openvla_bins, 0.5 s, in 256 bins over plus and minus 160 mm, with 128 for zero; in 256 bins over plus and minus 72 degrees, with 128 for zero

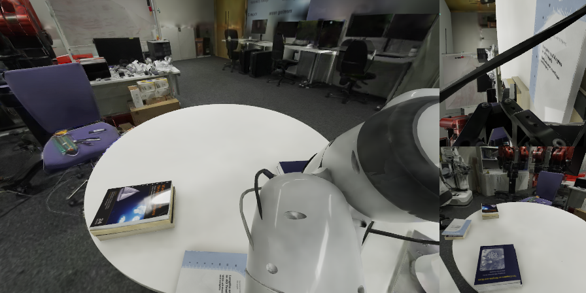R -9 348 368, -11 -41 91, 2 91 42, 65. Camera 562, -3 -80 -60

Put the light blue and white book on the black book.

128 129 128 128 128 129 0
